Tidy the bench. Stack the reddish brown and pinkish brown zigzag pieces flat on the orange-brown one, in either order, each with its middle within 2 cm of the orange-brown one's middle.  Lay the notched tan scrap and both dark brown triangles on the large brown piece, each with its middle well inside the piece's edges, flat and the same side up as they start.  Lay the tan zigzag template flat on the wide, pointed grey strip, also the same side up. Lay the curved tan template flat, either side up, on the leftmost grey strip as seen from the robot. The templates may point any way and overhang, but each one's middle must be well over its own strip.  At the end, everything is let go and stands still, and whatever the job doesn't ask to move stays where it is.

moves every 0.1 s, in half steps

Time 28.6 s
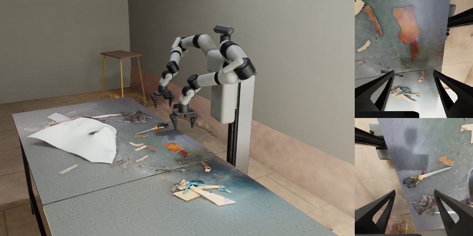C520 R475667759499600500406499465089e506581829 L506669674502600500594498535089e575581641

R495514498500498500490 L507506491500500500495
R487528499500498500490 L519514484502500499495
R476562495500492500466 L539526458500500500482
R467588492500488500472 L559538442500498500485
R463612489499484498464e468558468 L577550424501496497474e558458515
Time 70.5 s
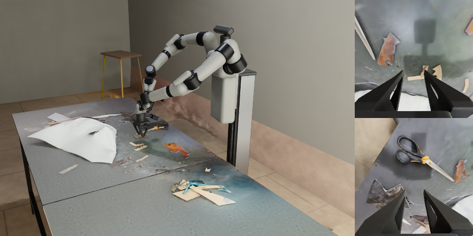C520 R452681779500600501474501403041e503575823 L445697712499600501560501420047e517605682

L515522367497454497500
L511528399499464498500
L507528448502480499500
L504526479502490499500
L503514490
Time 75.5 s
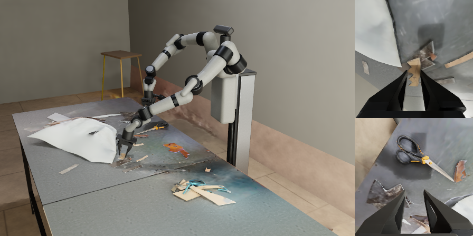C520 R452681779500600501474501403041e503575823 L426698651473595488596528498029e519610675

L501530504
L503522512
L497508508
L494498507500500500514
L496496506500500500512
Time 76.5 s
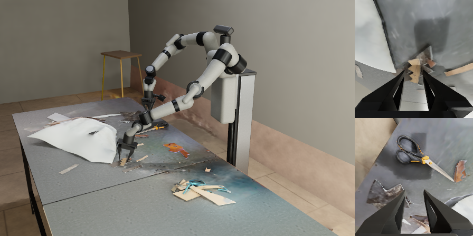C520 R452681779500600501474501403041e503575823 L427703652474596489596526499040e520616676

L496494501
L499496496
hold
hold
hold
L501492502
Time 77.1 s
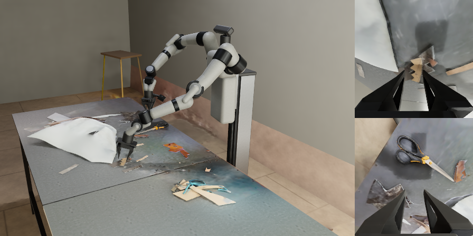C520 R452681779500600501474501403041e503575823 L427702653473596490596527499040e520615676

L501482502
L509468501496510500500
L517474484493512499500
L532472478489516494500
L568482492478546487495
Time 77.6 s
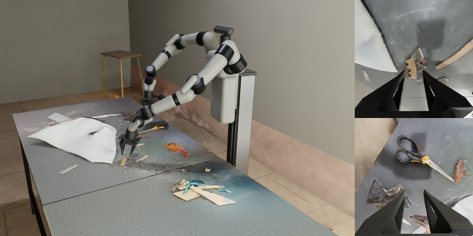C520 R452681779500600501474501403041e503575823 L433699656477597488596520481039e522607671

L596490513471570482495
L590502509475566482500
L578516496478552483500
L543518494485532491500
L516516502497516497500
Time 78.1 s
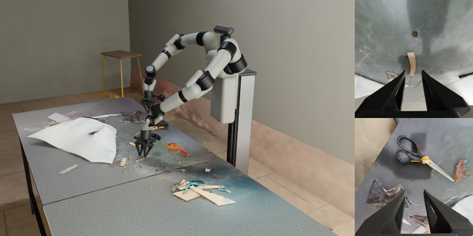C520 R452681779500600501474501403041e503575823 L451702660484597480579500439035e530600662

L499506498
hold
L497500497
L497500497
hold
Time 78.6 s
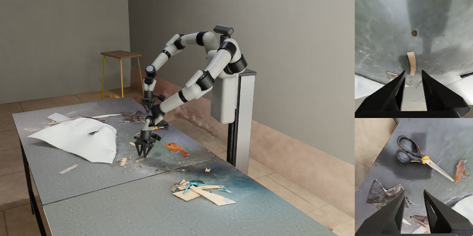C520 R452681779500600501474501403041e503575823 L451702660483596480578500438035e530600662

hold
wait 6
L501506502500498500500
L501510502
L500512504
L499512503
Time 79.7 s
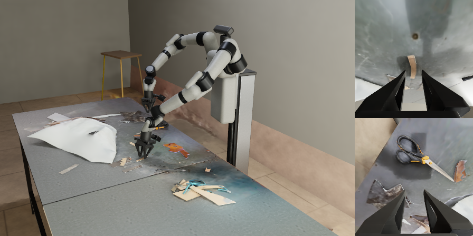C520 R452681779500600501474501403041e503575823 L451704660484597480578500438035e530601662

L498510501
L500508500
L500506500
L497506499
L497504499498498501495
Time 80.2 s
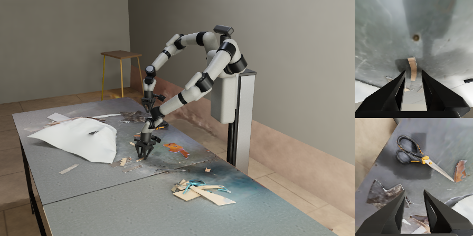C520 R452681779500600501474501403041e503575823 L451705660483597480578501438034e529602663

L500500500500500500500
L500500500500500500504
hold
hold
hold
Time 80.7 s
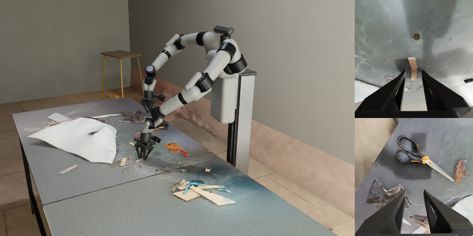C520 R452681779500600501474501403041e503575823 L451705660483596480578501438036e529602663

hold
L500500500500500500495
L500502500500500500495
L500502500500500500490
L500502500500500500490
L500502500500500500490
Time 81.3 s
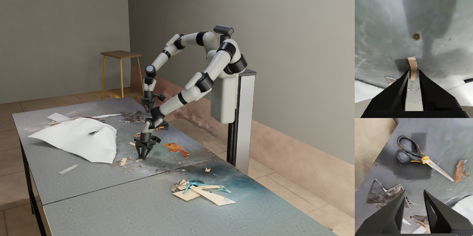C520 R452681779500600501474501403041e503575823 L451705660483596480578500438022e529602663

L501502502500500500490
L501502502500500500490
L499502503500500500492
L499502503500500500492
L500502504500500500495
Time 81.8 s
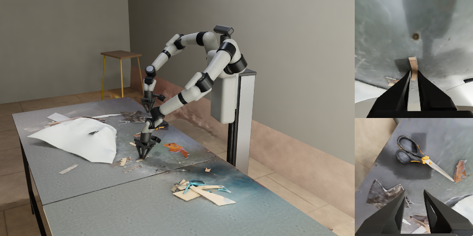C520 R452681779500600501474501403041e503575823 L451705660484596479578500438016e529602663

L499502503500500500505
L499502503
L499490503
L500482504
L498466490499502503500
L494454470497504503500
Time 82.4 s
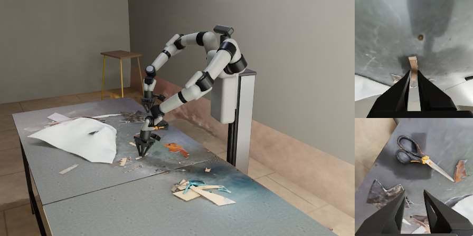C520 R452681779500600501474501403041e503575823 L450703662482596481577502436016e530601662

L485462431493508505500
L476474415492512507500
L471490395491514510500
L468504401492518512500
L476516430493514509500
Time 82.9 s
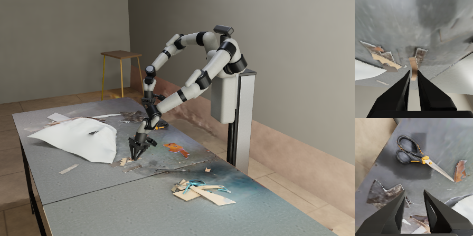C520 R452681779500600501474501403041e503575823 L443696636470592476569504428016e527600665

L487528462497510503500
L493528492500508500500
L501530508
L506524509
L501512504
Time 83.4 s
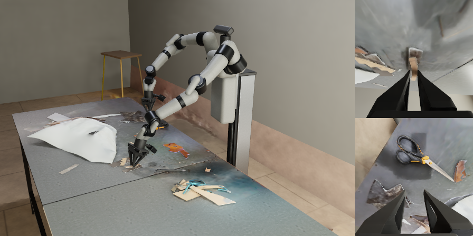C520 R452681779500600501474501403041e503575823 L442702633468592477566504425016e523607668

hold
hold
hold
L498496501
hold
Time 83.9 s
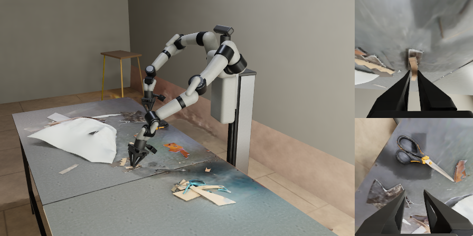C520 R452681779500600501474501403041e503575823 L442703633468592477566504425016e523607668

hold
hold
hold
L497498503
L496500506
L493500509
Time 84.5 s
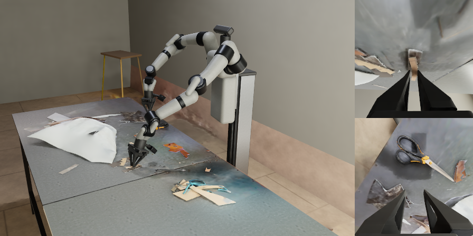C520 R452681779500600501474501403041e503575823 L442702633469592476566503425016e523607668

L493500509
L496500506
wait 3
L504504499
L505504496
L506504493
L506504493
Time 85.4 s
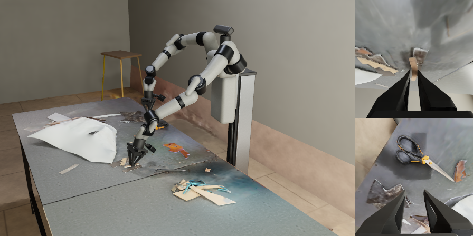C520 R452681779500600501474501403041e503575823 L440702635468592477566504425016e523607669

L505502496
L505502496
L504502494
L506502493
L504500494
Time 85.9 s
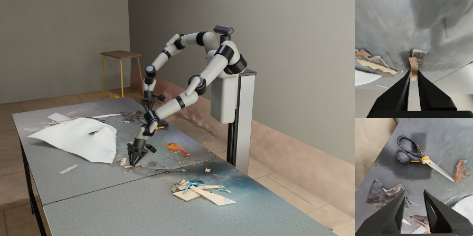C520 R452681779500600501474501403041e503575823 L441703635468592477565503424016e523607669

L504502494
hold
hold
hold
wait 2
L503500497
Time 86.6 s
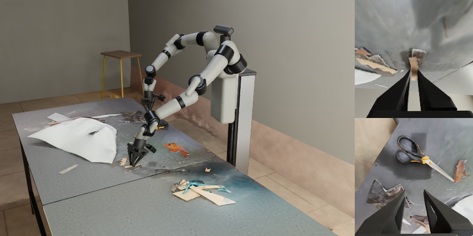C520 R452681779500600501474501403041e503575823 L441702634468592477566504425016e523607668

L506500493
L504500494
hold
hold
hold
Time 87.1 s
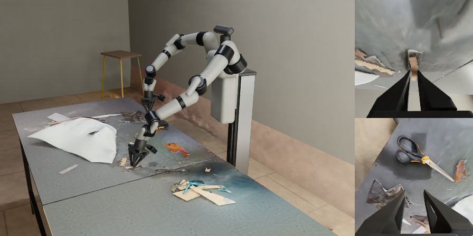C520 R452681779500600501474501403041e503575823 L442703633468592477565503424016e523607668

hold
L498498501500500500514
L498498501500500500512
L499500503500500500508
hold
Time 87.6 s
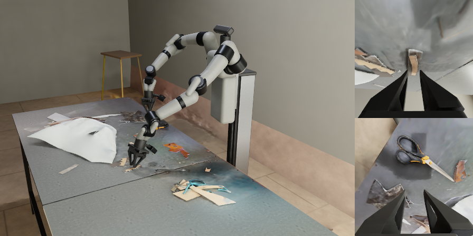C520 R452681779500600501474501403041e503575823 L442702633468592477566504425026e523607668

hold
hold
L501492502
L500482500
L511468496503496501500
L516472485501494502500
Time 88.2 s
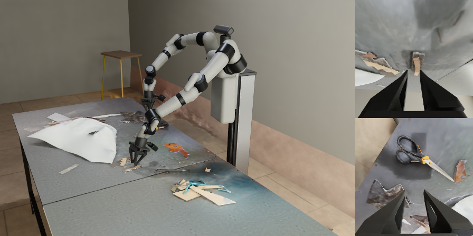C520 R452681779500600501474501403041e503575823 L444701636469593479565504424027e525603667

L528466478500492500500
L567472479506488498505
L601480487510484494505
L630488469511478491506
L637492466511476491500
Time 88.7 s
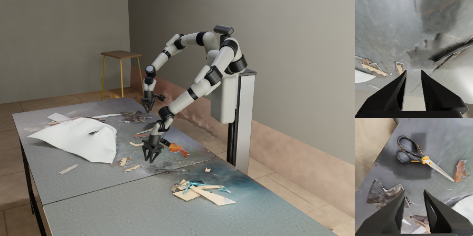C520 R452681779500600501474501403041e503575823 L465697635476596484573507432033e541591653

L638492474511476491506
L635492482511478489505
L635492482511478489506
L635494482511478489500
L636496484511478489500
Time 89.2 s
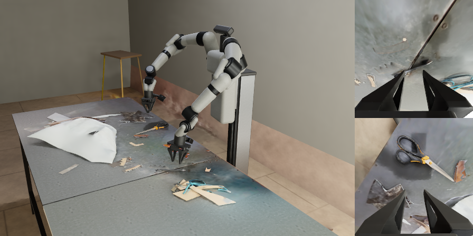C520 R452681779500600501474501403041e503575823 L500697632488599491585505447040e561581645

L635496487511478489500
L631498488511476491500
L629502489511478489500
L607512493507482491500
L584520499506486493500
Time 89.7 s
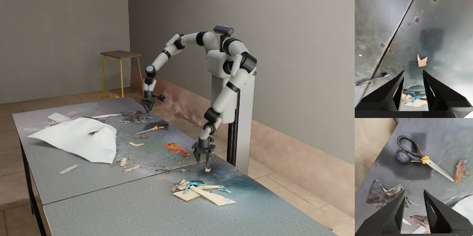C520 R452681779500600501474501403041e503575823 L530698629498600497593501463040e576575644

L546520503506490498500
L523520504504494499500
L506510500
L502504499
hold
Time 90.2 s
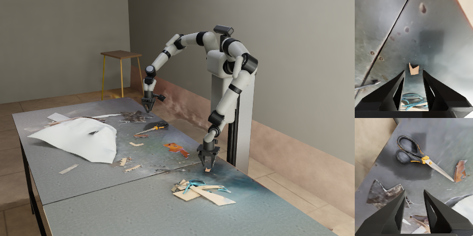C520 R452681779500600501474501403041e503575823 L535701631500600500594500465040e577576644

L497500497
hold
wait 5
L499508498
L499514496
L497514497
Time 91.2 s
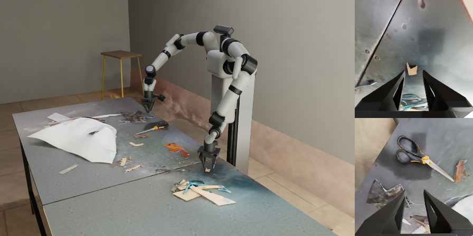C520 R452681779500600501474501403041e503575823 L536703629500600499594500466040e576577644

L494512500
L493506499
L496508500
L494508502
L494508502
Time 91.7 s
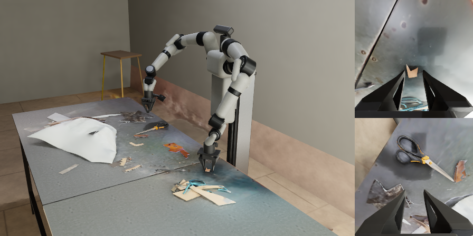C520 R452681779500600501474501403041e503575823 L536705629500600500594500467040e575579643

L494506502
L494506500
L494504502500500500495
L494502502500500500495
L496502500500500500490
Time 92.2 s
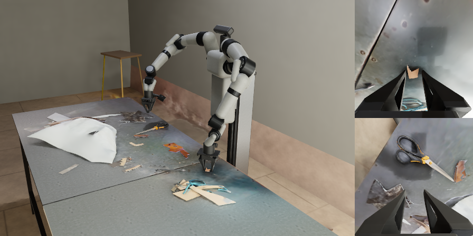C520 R452681779500600501474501403041e503575823 L535706629500600500594500467035e575580643

L496502501500500500490
L497504503500502500490
L500500504500500500490
L498496505500500500490
L499498503500502500490
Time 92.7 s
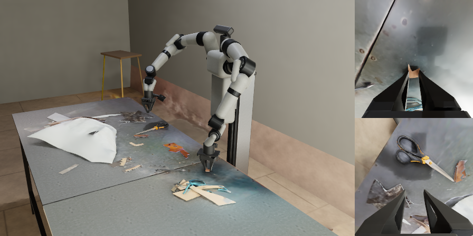C520 R452681779500600501474501403041e503575823 L535706629499600499595500467022e575580643

L499498507502502499495
L499500507502502499495
L498500505500502500495
L499498503500502500505
L500498504
L500500504
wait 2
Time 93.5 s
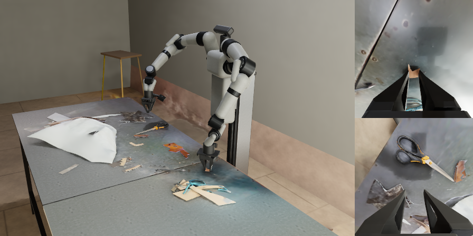C520 R452681779500600501474501403041e503575823 L535706629499600499594501467022e575580643

hold
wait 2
L500490500
L500478500
L492464507
L489458515
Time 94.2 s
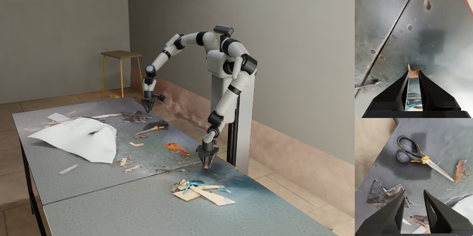C520 R452681779500600501474501403041e503575823 L533701631499600500594501466022e576577644

L469466545
L453478566
L441492589
L433500600
L427500607
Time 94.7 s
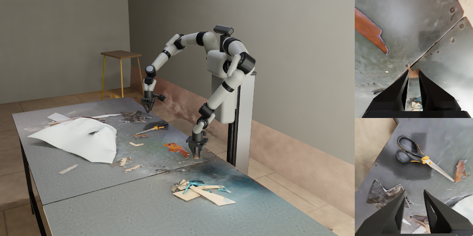C520 R452681779500600501474501403041e503575823 L521698651499600499594500467022e573576645

L426500605
L425500603
L429502608
L433506607
L434510604
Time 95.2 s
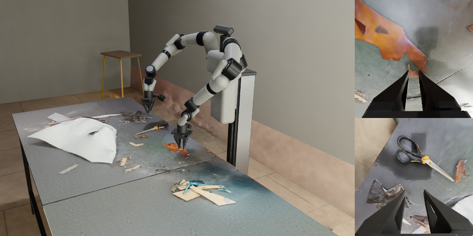C520 R452681779500600501474501403041e503575823 L502697675498600498594501467022e559583646

L450518585
L464524566
L484528530
L494528507
L499522498
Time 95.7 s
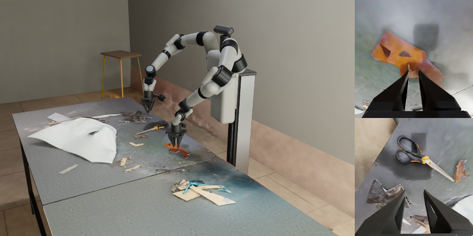C520 R452681779500600501474501403041e503575823 L496702688499600500594501466022e550591649

L498516494
L494508496500498500514
L493504494498498501512
L493502494499498503507
L495502498
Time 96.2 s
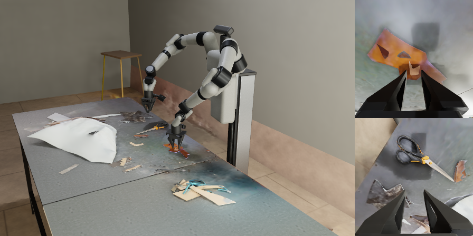C520 R452681779500600501474501403041e503575823 L496704687500600500594501467032e549592649

L497502497
L499502496
L499502496
L499502496
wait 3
L497484499
L499470498
L511446491
L526432479
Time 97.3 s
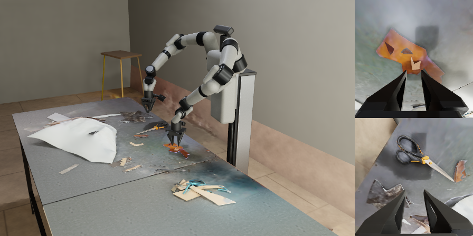C520 R452681779500600501474501403041e503575823 L496697687497600500594503467032e553588648

L557444455
L581458439
L602468427
L602470420
L599468419
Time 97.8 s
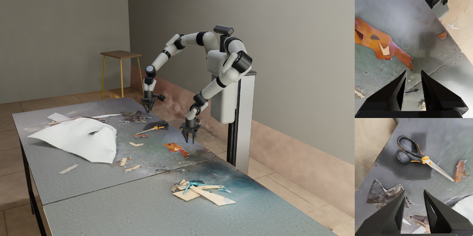C520 R452681779500600501474501403041e503575823 L517688671499600500594501467032e573573646

L600470421
L594472430
L584474436
L557480455
L539488469
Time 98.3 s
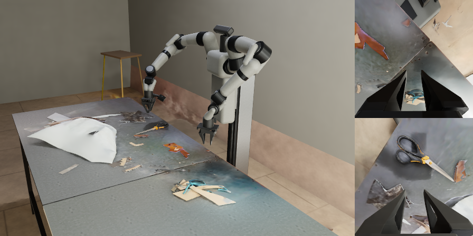C520 R452681779500600501474501403041e503575823 L537683656499600500595501468032e593564650

L518494486
L510498498
L504500500
L504500500
L504500500
L504500500
L504498500
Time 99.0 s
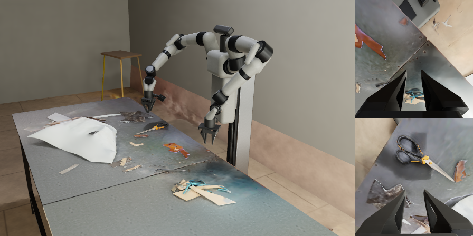C520 R452681779500600501474501403041e503575823 L538682655499600500595501468032e595563651

hold
hold
hold
hold
hold
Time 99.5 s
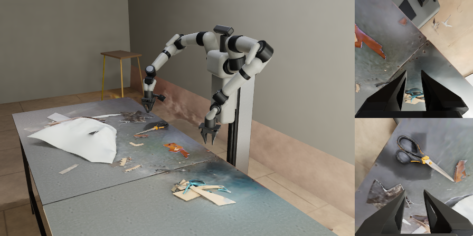C520 R452681779500600501474501403041e503575823 L538682655499600500595501468032e595563651

hold
hold
hold
hold
hold
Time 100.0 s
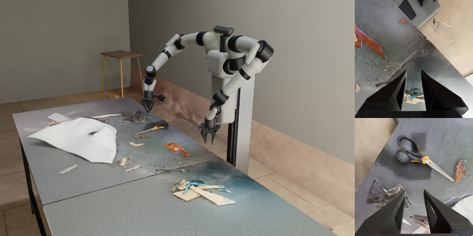C520 R452681779500600501474501403041e503575823 L538682655499600500595501468032e595563651

hold
hold
hold
hold
hold
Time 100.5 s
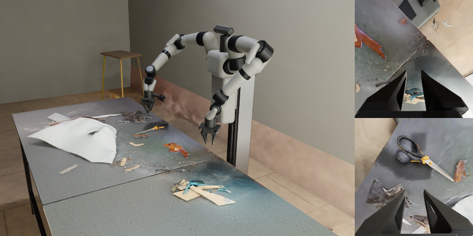C520 R452681779500600501474501403041e503575823 L538682655499600500595501468032e595563651

done
